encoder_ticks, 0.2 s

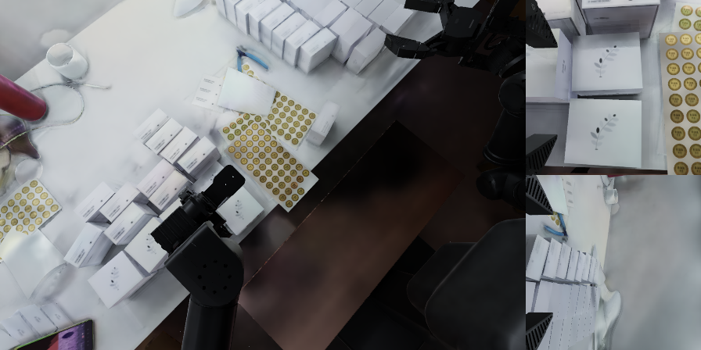R joints 5 -11 -35 -150 -8 67 42, 479 -345 240, 93 25 -27, 26 -97 2, 108. L joints -63 60 -65 -116 -20 53 -87, 473 273 92, 18 1 -98, -98 0 -18, 97. Camera 341 207 763, 15 -15 -98, -70 -71 0
2100,1927,1653,346,1955,2811,2528,108,1328,2733,1307,727,1820,2654,1054,97

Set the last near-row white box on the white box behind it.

2100,1927,1653,346,1955,2811,2528,108,1390,2771,1285,546,1783,2780,1136,104
